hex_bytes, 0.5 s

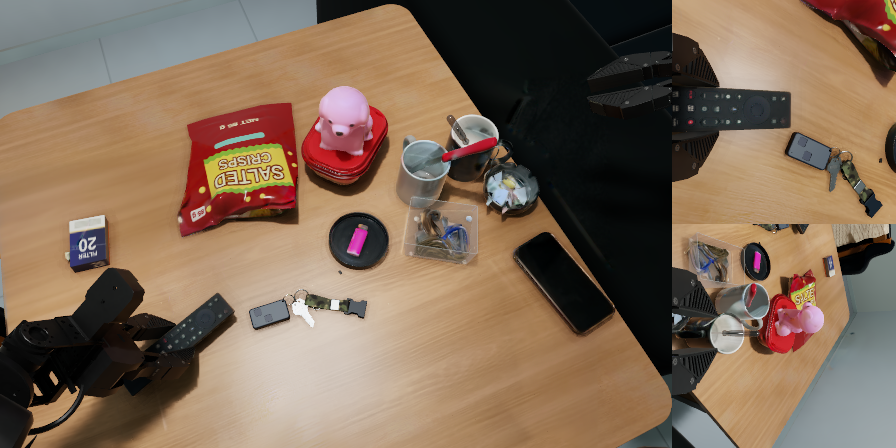R 360 546 459, -80 57 19, 23 -1 97, 30. L -235 739 161, 30 91 30, 69 1 -73, 42. Camera 777, 0 90 43, 100 0 0

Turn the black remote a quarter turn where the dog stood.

800800800800800800B807DA7D88A47A580B8C0C52
